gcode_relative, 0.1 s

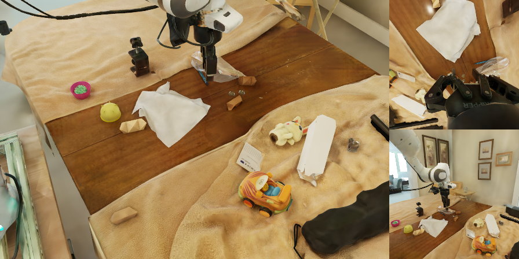R 628 130 111, 3 0 -100, 31 95 1, 56. Camera 223 -638 777, 30 63 -72, 90 -43 0

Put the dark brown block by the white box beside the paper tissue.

G91 G1 X14.7 Y1.4 Z0.1 A0.2 B-0.2 C-0.4 S56.4
